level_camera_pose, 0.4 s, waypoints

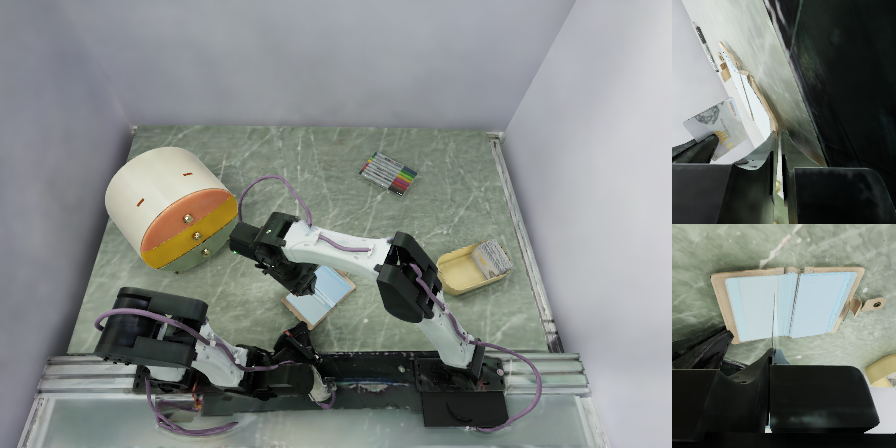R -31 872 356, 12 98 14, 63 -19 75, 1. L -38 938 284, 54 54 65, -37 84 -40, 3. Camera 948, 3 85 52, 100 -4 0
R492718339512598514563481575001 L490734321554554565463584460003

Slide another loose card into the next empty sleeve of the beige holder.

R497717343517597517565476572000 L490734321554554565463584460000
